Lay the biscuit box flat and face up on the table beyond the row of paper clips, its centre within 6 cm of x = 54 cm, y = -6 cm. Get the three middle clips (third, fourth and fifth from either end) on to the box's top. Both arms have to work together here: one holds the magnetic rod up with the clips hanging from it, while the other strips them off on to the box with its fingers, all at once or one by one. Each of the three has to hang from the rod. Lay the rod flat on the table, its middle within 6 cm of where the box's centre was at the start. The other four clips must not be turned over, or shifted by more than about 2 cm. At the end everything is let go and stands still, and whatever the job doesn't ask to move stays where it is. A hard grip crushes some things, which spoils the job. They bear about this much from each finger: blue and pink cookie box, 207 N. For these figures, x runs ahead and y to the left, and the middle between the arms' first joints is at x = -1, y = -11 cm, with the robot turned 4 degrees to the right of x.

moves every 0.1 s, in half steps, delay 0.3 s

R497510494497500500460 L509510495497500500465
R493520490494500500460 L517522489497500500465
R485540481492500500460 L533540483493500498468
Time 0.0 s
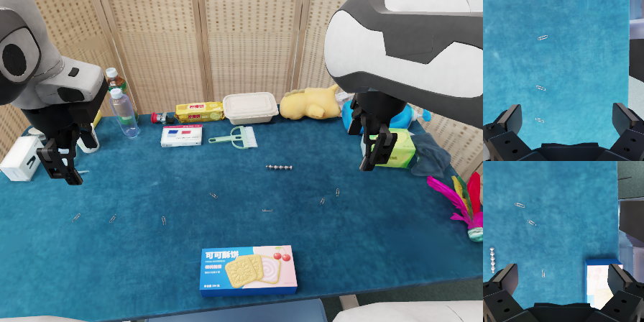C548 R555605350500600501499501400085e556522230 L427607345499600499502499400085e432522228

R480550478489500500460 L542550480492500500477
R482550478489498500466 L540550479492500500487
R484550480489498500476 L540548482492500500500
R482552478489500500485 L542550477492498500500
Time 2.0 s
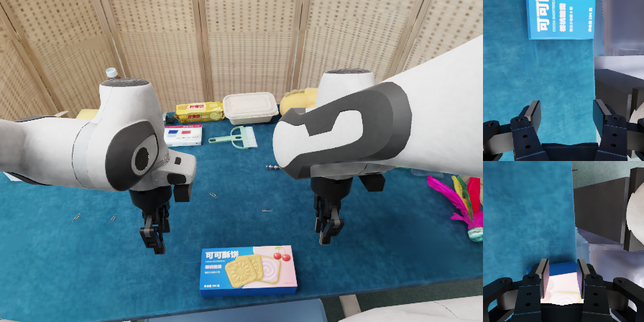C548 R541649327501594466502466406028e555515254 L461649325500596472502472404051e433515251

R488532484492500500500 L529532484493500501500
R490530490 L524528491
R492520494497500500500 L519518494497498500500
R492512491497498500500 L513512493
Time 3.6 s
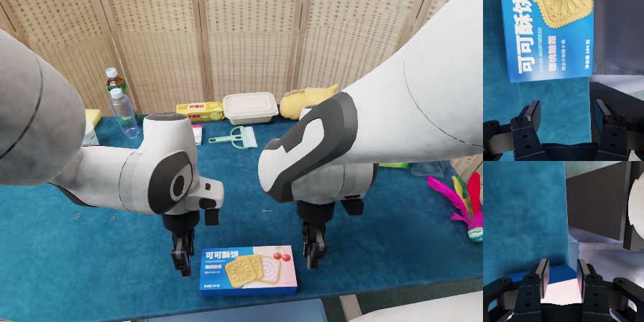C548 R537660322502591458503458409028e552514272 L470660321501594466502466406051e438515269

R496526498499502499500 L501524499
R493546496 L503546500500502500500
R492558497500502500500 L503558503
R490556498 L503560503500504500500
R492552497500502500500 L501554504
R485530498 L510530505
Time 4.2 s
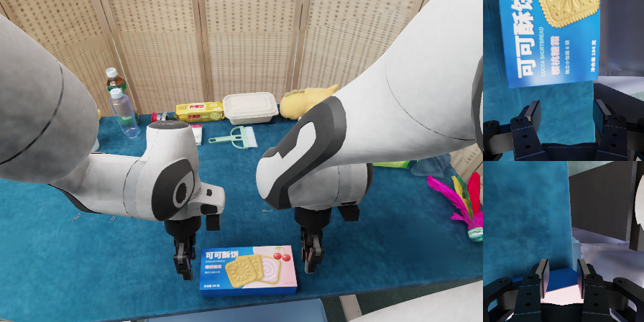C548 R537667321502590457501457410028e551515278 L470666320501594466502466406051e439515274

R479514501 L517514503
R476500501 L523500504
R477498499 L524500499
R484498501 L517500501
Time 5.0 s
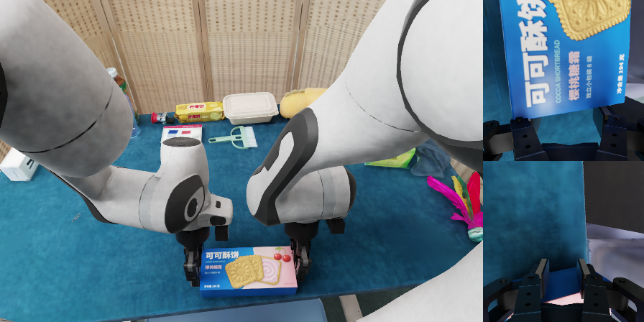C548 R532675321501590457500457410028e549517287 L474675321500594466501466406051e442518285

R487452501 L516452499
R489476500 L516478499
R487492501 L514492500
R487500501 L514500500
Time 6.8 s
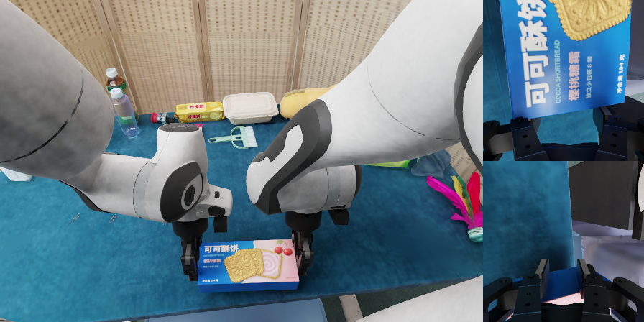C548 R532667321501590457500457410028e550515279 L473667321499594466501466406051e440516277

R469492551 L496494548
R470494547 L497494544
R469494551 L494494549
R461492569 L486492565500498497500
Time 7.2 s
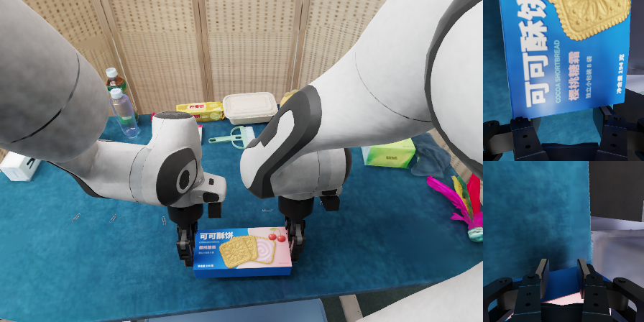C548 R528666331501590457500457410028e549517285 L469666331500594466501466406051e439517281

R458494569 L484496567
R462496565499498501500 L487498562
R464494564 L487496562
R461494567 L486496565
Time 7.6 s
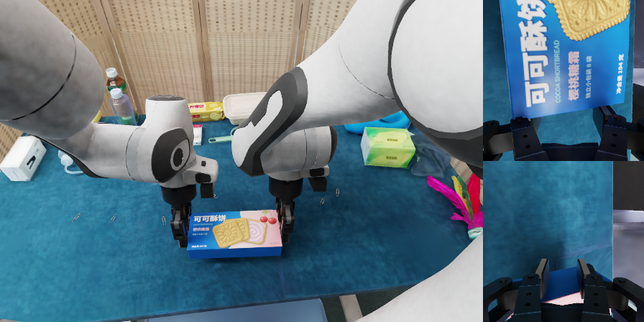C548 R524665341501591458500458409028e548519292 L466665341501594466502466406051e438518286

R461496567 L486500565
R462498565500498500500 L487500562
R462498565 L487502562499500501500
R461498567 L485500563
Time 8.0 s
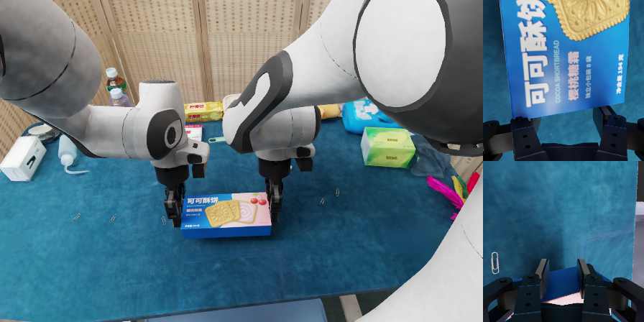C548 R518664356501590457501457410028e546523302 L460664355501594466502466406051e437521295

R462498565 L487500562
R461500567 L487502562499500499500
R464502567500498500500 L487504562
R461502567 L485504563
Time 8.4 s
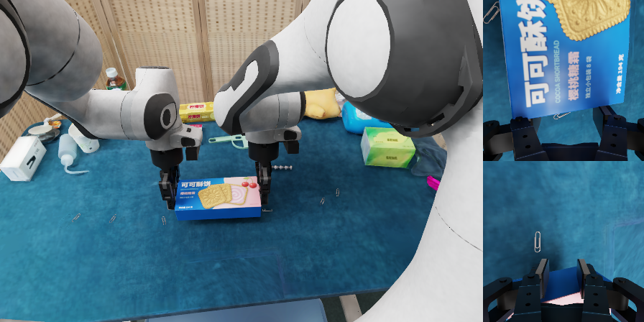C548 R512665369502590457502457410028e544529311 L454664368500594466503466406051e436525303

R462502565 L485506563499500499500
R462502565 L486504565
R464502567 L488504563
R462504565499498501500 L487506562499498499500
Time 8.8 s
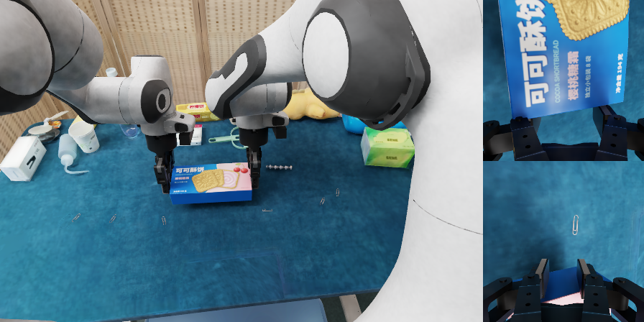C548 R508666381502591458502458409028e541535319 L449665379500594466503466406051e434529310

R462504565 L485508563
R464504561 L487508559
R468506554 L491510552
R473508544 L496510539
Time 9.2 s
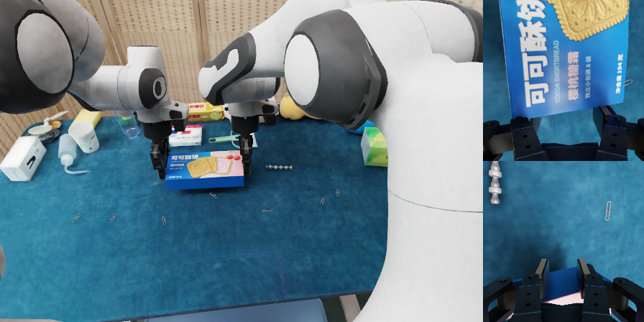C548 R502667395502590457503457410028e538545328 L444666393501594466504466406051e433536318

R475506535 L497510532
R481512521 L504516519
R486516508 L507520507
R489518502 L510522502
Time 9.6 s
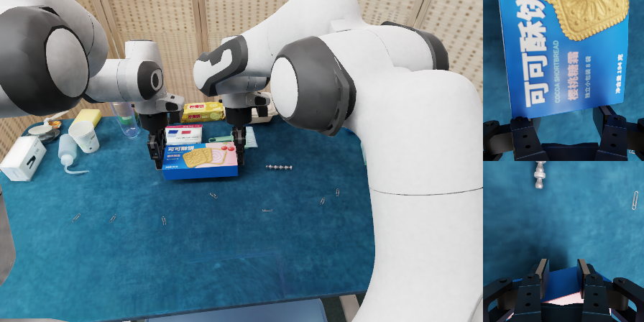C548 R498669405502590457503457410028e536554333 L440668402501594466505466406051e432542324

R489514505 L508518506
R489510505 L508512506
R490510504 L508512503
R490512501 L510514502
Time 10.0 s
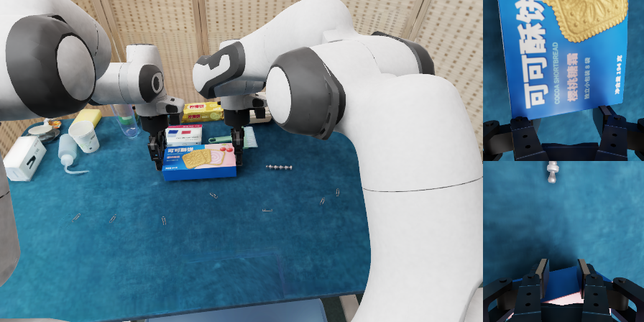C548 R497673406503590457503457410028e535557335 L440672403501594465504465406051e432545326

R490512501 L510516502
R490506501 L510510502
R489500502 L508504503
R489500502 L508504503
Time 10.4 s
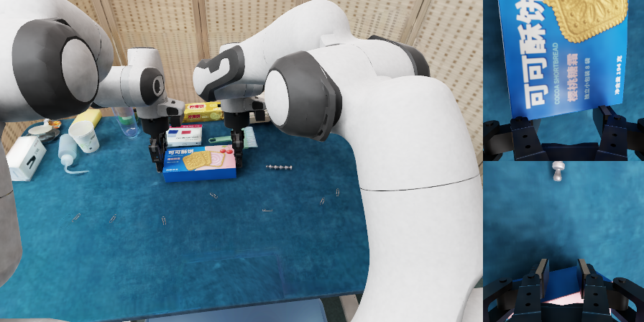C548 R497676406503590457503457410028e535559336 L440675404501594465504465406051e432546327

R490500501 L510504502
R490500501 L508504500
R490500501 L508504500
R490500501 L508504500
R490500501 L508504500
R490500501 L508504500
R490500501 L508504500
R490500501 L508504500
R490500501 L508504500
R490500501 L508504500
R499500501 L500504500
R507500502 L493504501
R515498502 L483504499
R521498502 L477502499
R520470501 L479476498
R511444500 L489448500
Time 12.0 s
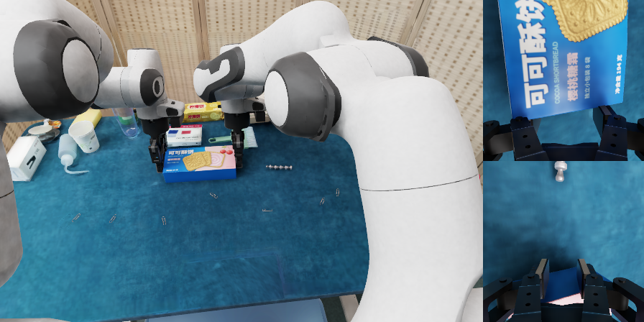C548 R498676406502590457503457410028e535558336 L439675404502594465504465406051e431546327

R509424497502498496500 L493420496503498497500
R513426496503498492500 L489414491506496495500
R520466498509498480500 L485436481512492486500
R523498498512498472500 L487452477516490479500
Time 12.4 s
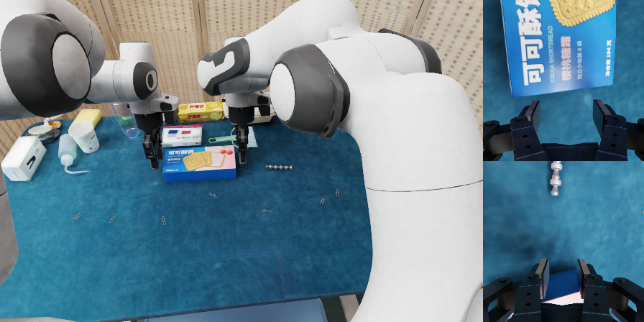C548 R501666407502591458504458410028e536554334 L436665404502594466504466406051e430541323

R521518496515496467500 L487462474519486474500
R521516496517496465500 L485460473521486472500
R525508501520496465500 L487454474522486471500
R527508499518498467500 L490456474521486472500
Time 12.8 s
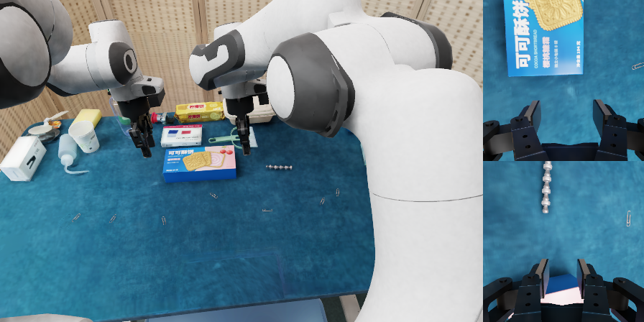C548 R504663406519592465498464407028e533550330 L434653401517596477508476403051e427531312

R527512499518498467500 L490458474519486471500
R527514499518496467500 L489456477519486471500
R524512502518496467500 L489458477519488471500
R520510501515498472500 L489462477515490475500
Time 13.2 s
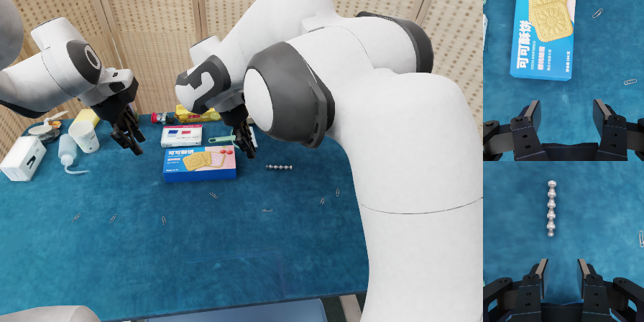C548 R508665406539589475493476403028e527549327 L431645396536593492513487402051e424524301

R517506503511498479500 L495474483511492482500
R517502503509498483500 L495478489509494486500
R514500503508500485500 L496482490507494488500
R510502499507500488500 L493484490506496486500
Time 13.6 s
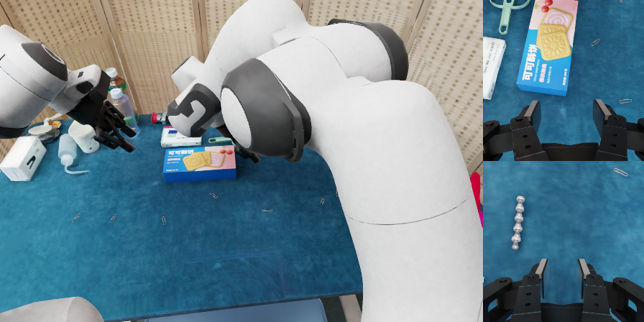C548 R512668406559580487492490401028e521551325 L429636392554584508521496402051e423519290

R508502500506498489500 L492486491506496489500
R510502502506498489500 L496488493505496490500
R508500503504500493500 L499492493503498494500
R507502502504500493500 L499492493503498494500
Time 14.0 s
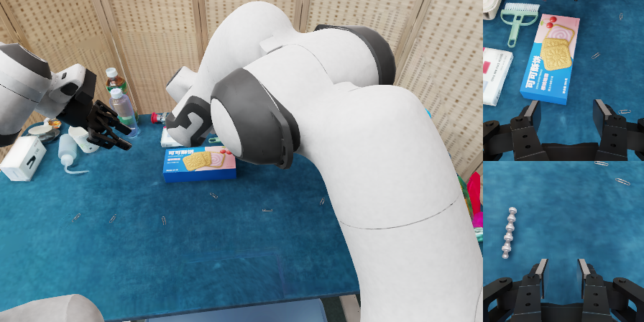C548 R514668406565575491492495400028e518552324 L428632390560579513524498403051e423518287

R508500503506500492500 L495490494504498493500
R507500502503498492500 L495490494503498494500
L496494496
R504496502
